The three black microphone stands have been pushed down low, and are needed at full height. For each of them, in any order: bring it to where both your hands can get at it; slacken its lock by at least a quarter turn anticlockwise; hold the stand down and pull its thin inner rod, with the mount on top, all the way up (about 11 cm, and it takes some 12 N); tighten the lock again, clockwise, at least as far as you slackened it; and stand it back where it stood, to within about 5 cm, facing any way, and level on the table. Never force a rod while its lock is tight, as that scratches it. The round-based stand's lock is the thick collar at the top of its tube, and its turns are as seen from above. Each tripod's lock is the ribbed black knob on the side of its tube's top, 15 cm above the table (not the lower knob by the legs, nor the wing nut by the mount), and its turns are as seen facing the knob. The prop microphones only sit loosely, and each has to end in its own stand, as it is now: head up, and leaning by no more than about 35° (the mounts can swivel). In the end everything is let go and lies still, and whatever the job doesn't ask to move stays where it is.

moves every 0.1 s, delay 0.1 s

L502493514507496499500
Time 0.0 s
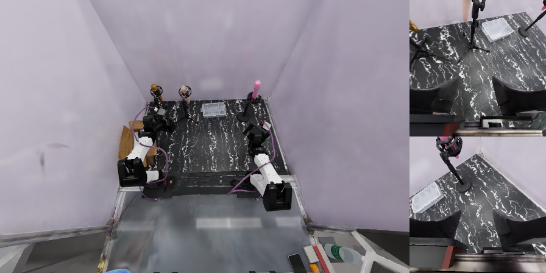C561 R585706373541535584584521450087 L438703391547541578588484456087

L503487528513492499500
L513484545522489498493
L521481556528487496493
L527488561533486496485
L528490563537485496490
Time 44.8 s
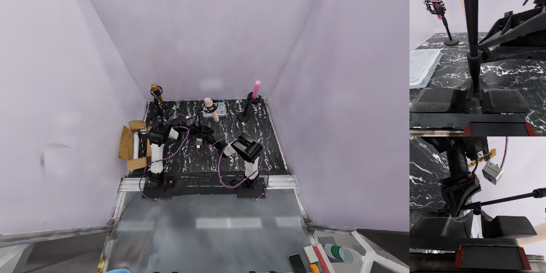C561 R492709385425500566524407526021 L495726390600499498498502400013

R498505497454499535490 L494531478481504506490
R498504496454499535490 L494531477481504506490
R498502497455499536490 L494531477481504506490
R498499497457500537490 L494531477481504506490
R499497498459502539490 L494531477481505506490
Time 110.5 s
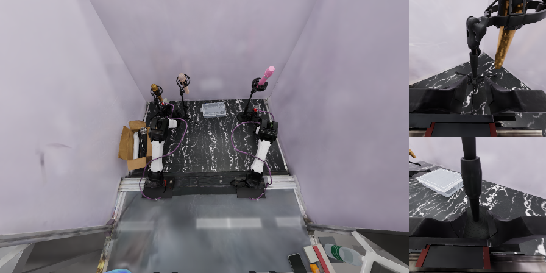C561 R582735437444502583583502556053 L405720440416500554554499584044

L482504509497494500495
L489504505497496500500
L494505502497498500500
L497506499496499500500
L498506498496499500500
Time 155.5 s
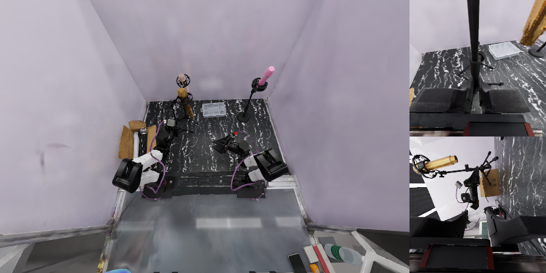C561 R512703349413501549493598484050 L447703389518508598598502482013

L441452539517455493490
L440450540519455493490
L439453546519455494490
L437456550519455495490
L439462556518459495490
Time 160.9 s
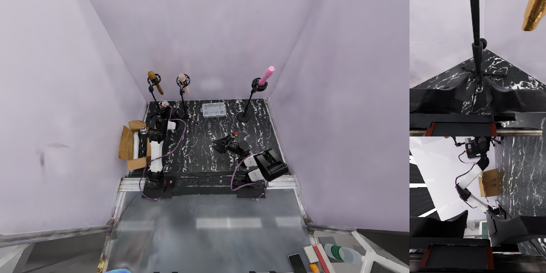C561 R512703349413501549493598484050 L406724436420502560560506580046

L516479489504500499500
L506484493504499499500
L500488496503499499500
L500489497
L500490497
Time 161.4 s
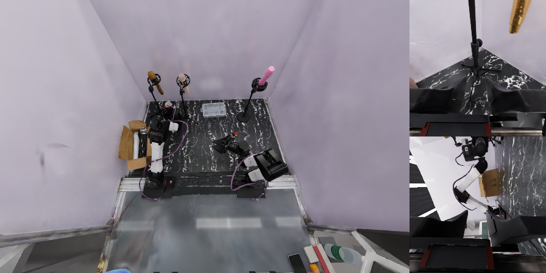C561 R512703349413501549493598484050 L412721433421502561561504579050

L500490497
L500490497
L501492499
L501496500
hold
L501502500
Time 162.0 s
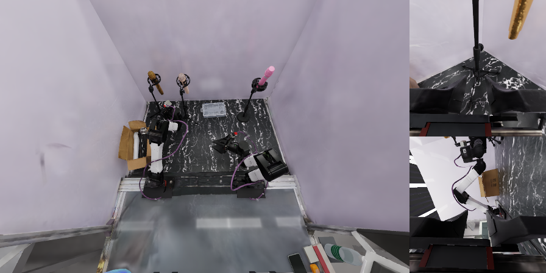C561 R512703349413501549493598484050 L412717432421501561561502579050

L501502500
L501502500
L501502500
L501502500
L501502500
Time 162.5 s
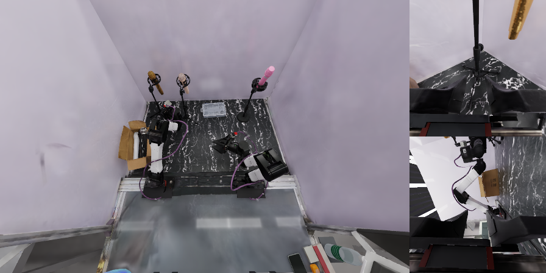C561 R512703349413501549493598484050 L412717432421501561561502579050

L501502500
L501502500
L500502500
hold
hold
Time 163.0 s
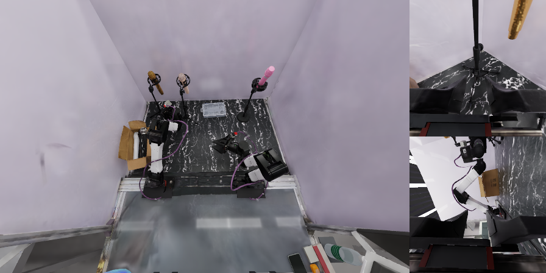C561 R512703349413501549493598484050 L412718432421501561561502579050

hold
hold
hold
hold
hold
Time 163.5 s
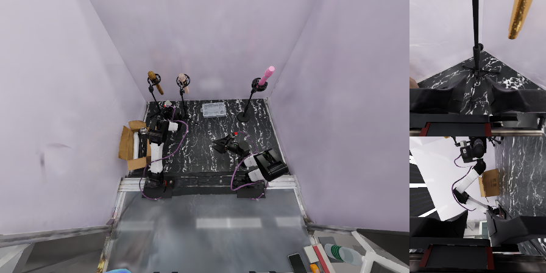C561 R512703349413501549493598484050 L412718432421501561561502579050

done
